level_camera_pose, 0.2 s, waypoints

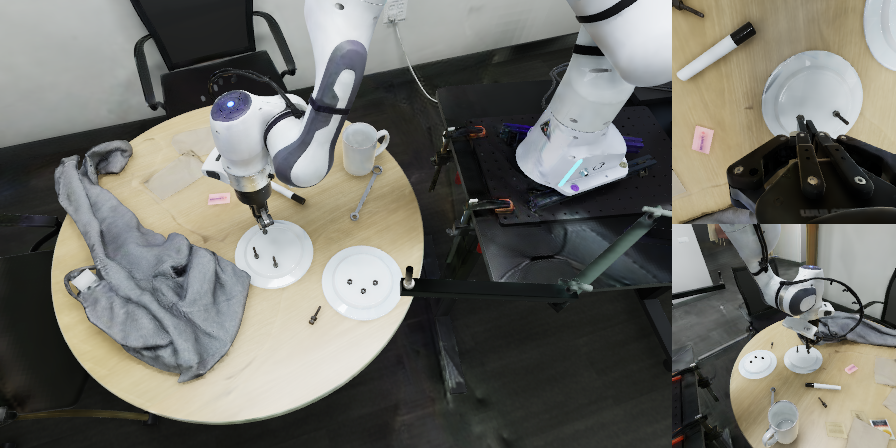R -168 830 525, 1 100 -2, 45 -2 -89, 7. Camera 925, 0 85 53, 100 0 0
R458708381501600498545498411007

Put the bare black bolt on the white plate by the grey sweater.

R455716382501600500542500409000
